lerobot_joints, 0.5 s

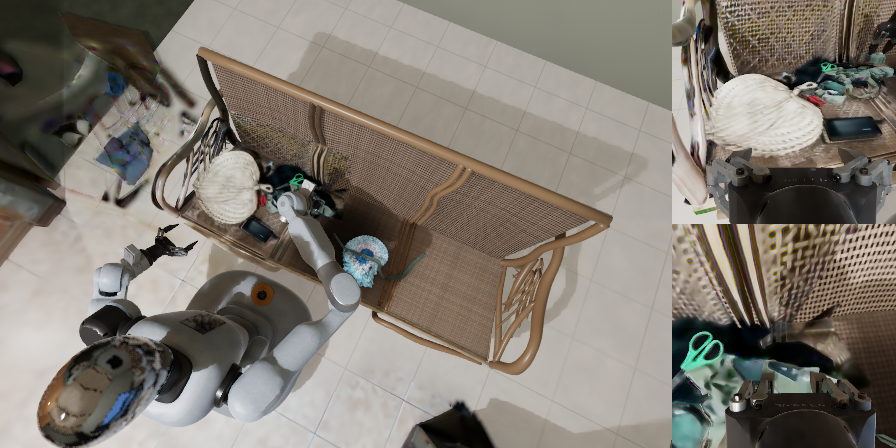R joints 6 72 -60 71 132 -21 67, 644 -50 65, 42 -5 -91, -11 -99 1, 40. L joints 116 -81 -73 -136 -13 33 44, 296 328 149, 78 -21 -59, -26 -97 0, 102. Camera 294 -301 1399, 21 10 -97, 42 -91 0
{"right_j1.pos": 6.4, "right_j2.pos": 72.0, "right_j3.pos": -60.5, "right_j4.pos": 70.9, "right_j5.pos": 131.8, "right_j6.pos": -21.1, "right_j7.pos": 66.6, "right_grip.pos": 40, "left_j1.pos": 115.5, "left_j2.pos": -81.2, "left_j3.pos": -72.9, "left_j4.pos": -136.3, "left_j5.pos": -13.0, "left_j6.pos": 33.4, "left_j7.pos": 44.3, "left_grip.pos": 100}

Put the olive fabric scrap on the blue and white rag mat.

{"right_j1.pos": 5.9, "right_j2.pos": 61.0, "right_j3.pos": -60.6, "right_j4.pos": 82.7, "right_j5.pos": 131.5, "right_j6.pos": -20.5, "right_j7.pos": 66.7, "right_grip.pos": 30, "left_j1.pos": 115.5, "left_j2.pos": -81.2, "left_j3.pos": -72.9, "left_j4.pos": -136.3, "left_j5.pos": -13.0, "left_j6.pos": 33.4, "left_j7.pos": 44.3, "left_grip.pos": 100}
